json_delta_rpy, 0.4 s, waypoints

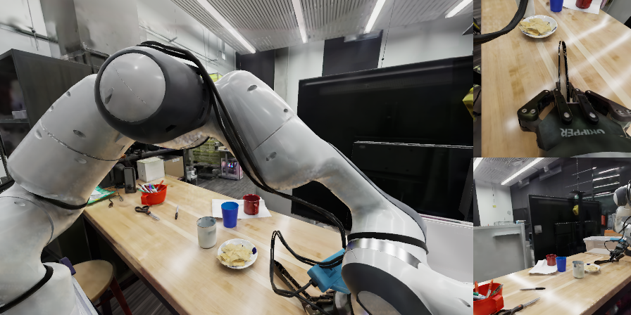R 384 -414 18, 34 62 -71, 88 -48 0, 25. Camera -20 -447 481, 82 52 -22, 54 -84 0

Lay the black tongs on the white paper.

{"arm": {"position": {"x": -25.7, "y": 51.4, "z": 102.0}, "rotation": {"roll": -17.7, "pitch": 17.2, "yaw": -10.2}, "grip": 0.00}}
